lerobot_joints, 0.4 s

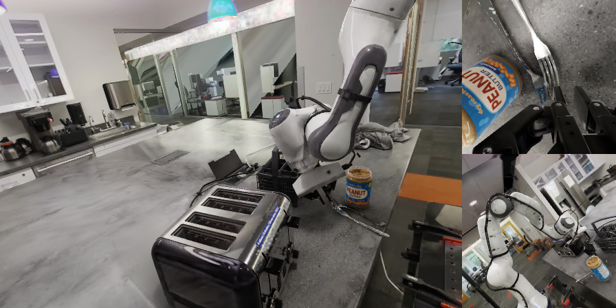R joints -15 24 9 -131 -43 135 81, 450 -114 45, -23 -38 -90, 75 52 -41, 19. Camera 222 571 502, 62 -70 -35, -77 -62 -14
{"j1.pos": -14.8, "j2.pos": 23.9, "j3.pos": 8.9, "j4.pos": -131.1, "j5.pos": -42.5, "j6.pos": 134.9, "j7.pos": 81.3, "grip.pos": 21}

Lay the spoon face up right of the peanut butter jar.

{"j1.pos": -19.0, "j2.pos": 6.1, "j3.pos": 10.5, "j4.pos": -142.2, "j5.pos": -33.2, "j6.pos": 140.1, "j7.pos": 66.1, "grip.pos": 28}
